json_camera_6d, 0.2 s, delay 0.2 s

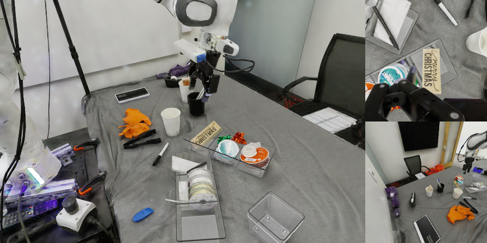R 53 -93 777, -20 83 53, -46 -55 69, 88. Camera 615, -7 -82 -56
{"arm": {"position": [0.053, -0.093, 0.777], "rotation": [-0.865, 0.105, -0.491, -0.461, -0.553, 0.694], "gripper": 0.088}}

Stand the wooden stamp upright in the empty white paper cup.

{"arm": {"position": [0.125, -0.049, 0.824], "rotation": [-0.850, 0.092, -0.519, -0.472, -0.571, 0.672], "gripper": 0.088}}
